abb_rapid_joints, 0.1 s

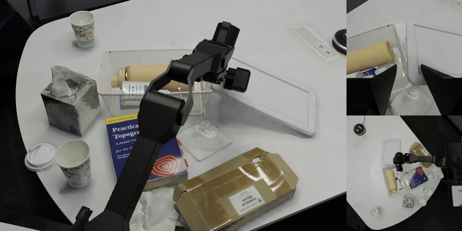R joints -13 157 130 -27 -10 -5, 637 -116 133, 60 5 -80, -5 -99 -10, 52. Camera -247 -179 922, 67 14 -73, 20 -98 0
MoveAbsJ [-13.1,156.5,129.6,-27.2,-10.5,-4.8], vmax, fine, tool0;
g_MoveTo 52.0;

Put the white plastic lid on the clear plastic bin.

MoveAbsJ [-13.0,157.4,130.5,-27.1,-10.4,-4.9], vmax, fine, tool0;
g_MoveTo 53.6;
